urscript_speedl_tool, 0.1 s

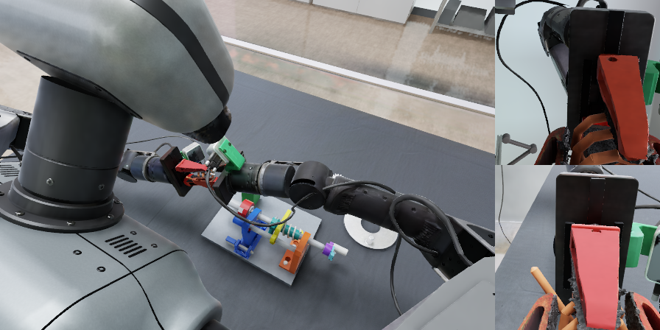R -91 476 384, -87 32 36, 40 5 92, 30. L -89 477 383, 87 -32 -37, -26 -94 21, 29. Camera 696, 0 76 66, 100 0 0

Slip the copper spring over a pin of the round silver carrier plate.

speedl(in_tool([0.000, 0.000, 0.000, 0.00, 0.00, 0.00]), a=5) # right
rq_move(183) # right
speedl(in_tool([0.000, 0.000, 0.000, 0.00, 0.00, 0.00]), a=5) # left
rq_move(177) # left
